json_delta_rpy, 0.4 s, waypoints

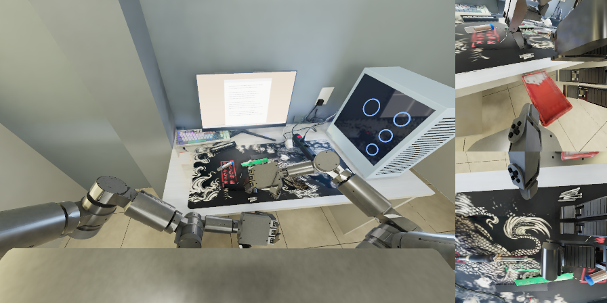R 431 -176 39, 5 -29 -96, -55 -81 22, 59, tips -60 -58 142, -74 -125 141, -51 -145 140, -5 -90 65. L 275 -127 13, 44 10 -89, 31 -95 5, 54, tips -57 77 132, -71 150 129, -38 151 126, -11 105 33. Base. Camera 57 -1 696, 69 -1 -72, 0 -100 1

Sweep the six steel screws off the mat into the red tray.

{"right": {"position": {"x": 0.1, "y": -0.2, "z": 0.0}, "rotation": {"roll": 0.1, "pitch": 0.1, "yaw": -0.7}, "grip": 0.49, "thumb": {"thumb_x": 1.3, "thumb_y": -0.5, "thumb_z": -0.6}, "middle": {"middle_x": 0.3, "middle_y": 0.7, "middle_z": -0.2}, "ring": {"ring_x": -0.2, "ring_y": 0.4, "ring_z": -1.4}}, "left": {"position": {"x": -1.0, "y": -3.6, "z": 0.6}, "rotation": {"roll": -0.3, "pitch": 0.5, "yaw": 0.2}, "grip": 0.41, "thumb": {"thumb_x": 0.1, "thumb_y": -1.0, "thumb_z": 0.7}, "index": {"index_x": 0.0, "index_y": -0.1, "index_z": 0.0}, "middle": {"middle_x": 0.3, "middle_y": -0.7, "middle_z": -0.2}, "ring": {"ring_x": -0.1, "ring_y": 0.0, "ring_z": -0.3}}, "base": {"forward": 0.2, "left": 0.5, "turn_left": 0.0}}
